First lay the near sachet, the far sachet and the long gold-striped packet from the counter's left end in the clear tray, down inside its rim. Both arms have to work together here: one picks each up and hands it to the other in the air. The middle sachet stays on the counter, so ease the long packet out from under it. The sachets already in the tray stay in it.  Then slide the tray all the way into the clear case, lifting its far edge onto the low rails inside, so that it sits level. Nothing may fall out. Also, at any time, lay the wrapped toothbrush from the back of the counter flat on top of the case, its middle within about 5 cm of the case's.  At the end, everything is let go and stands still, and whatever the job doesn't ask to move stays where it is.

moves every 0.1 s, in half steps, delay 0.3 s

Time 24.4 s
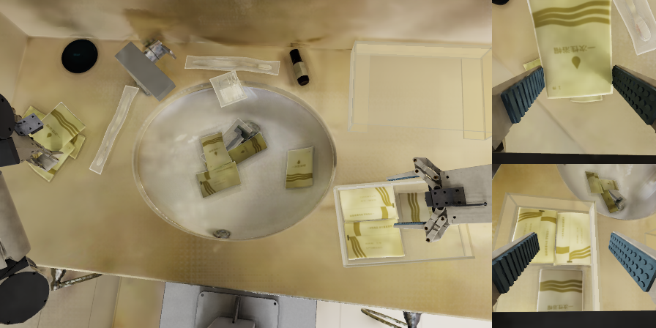C576 R539669273436577506490484598075e618568227 L385667301485594532553534423068e403633231

R370480503515496509500 L571484430524550520490e476554404
R370480505515494507500 L551490450518534514490e467544449
R368480506515494507500 L529494471509520509490
R366482504515496507500 L513496487504510504490
R367482502515496507500 L504500496e478512522
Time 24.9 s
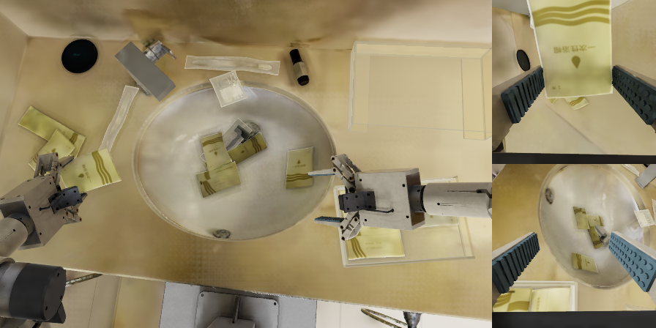C576 R507664275431571514488470595075e609572236 L403662285490582556510557419068e403647207

R367482502515494509500 Le474512537
R368484504517496508500 L496498504
R366486504517496506500
R365486502515494507500
R365484502515494507500 Le485506526
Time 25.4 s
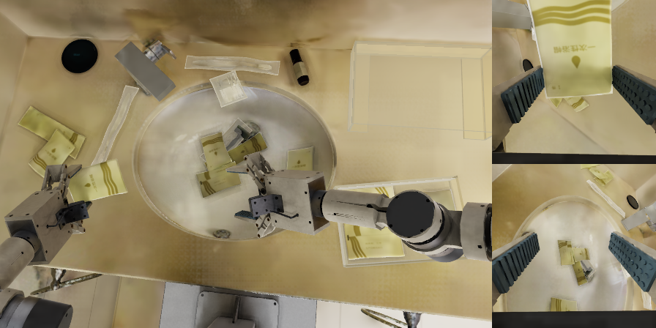C576 R468659278426563523487454588075e585581248 L405662282491580559503560420068e397651207

R367484502515496507500 Le483506528
R380486502515496507500 L498498502
R394488501513496507500
R428492499509498505500
R456494499
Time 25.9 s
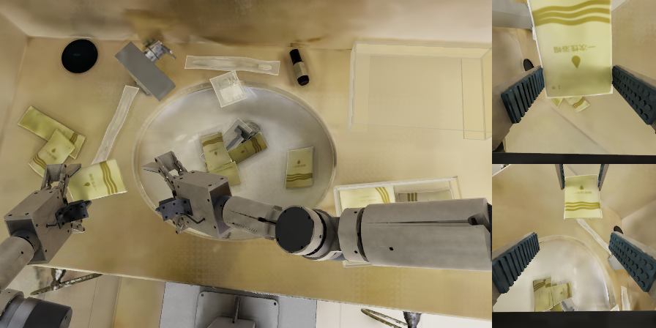C576 R434655279422555529487441579075e560588252 L405662282491580560503560420068e396652209

R480498500
R494500499
hold
hold
hold
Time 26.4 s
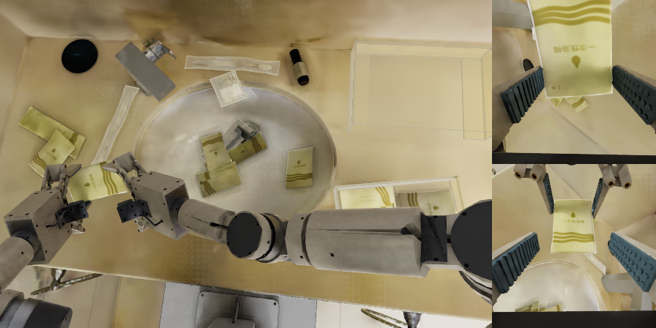C576 R423654280420552530488437577075e548593251 L405662282491580559503560420068e395652210

R491510507502500500500
R482522516504502500500
R474528519
R470530519502502500500
R474526517
R477520512
R486510505500500500478
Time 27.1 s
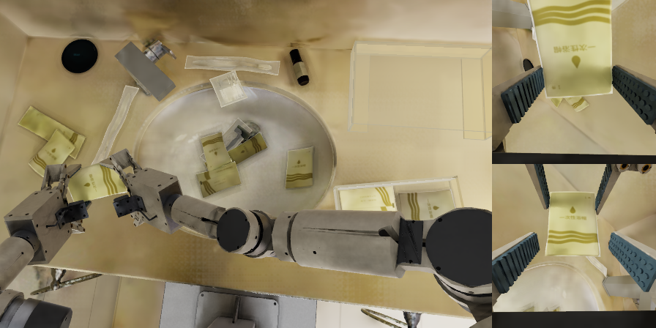C576 R418660284421552532489436576075e543597249 L405662282491580559503560420068e395652210

R496502500500500500478
R500500500500500500484
R500498500500500500486
R500498500500500500486
R500500500500502500486
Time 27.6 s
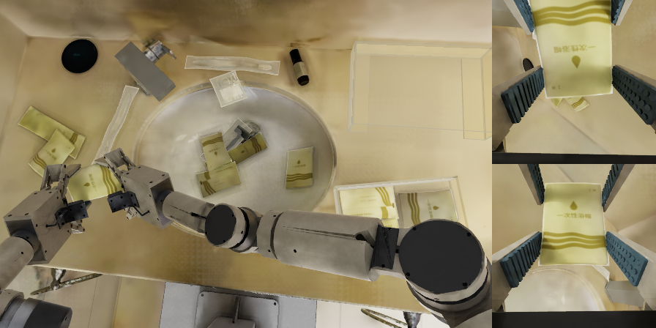C576 R415663285421552532488435575068e539601247 L405662282491580559503560420068e395652210

hold
hold
hold
hold
L500500500498500500514
L500500500498500500509
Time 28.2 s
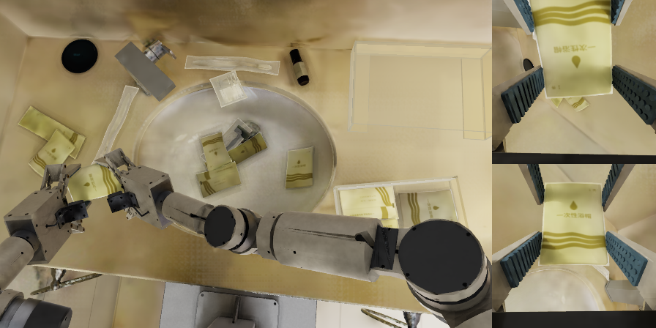C576 R415663285421552533489435575068e539601247 L405662282491580559503560420068e395652210

L500500500500500500507
hold
hold
hold
hold
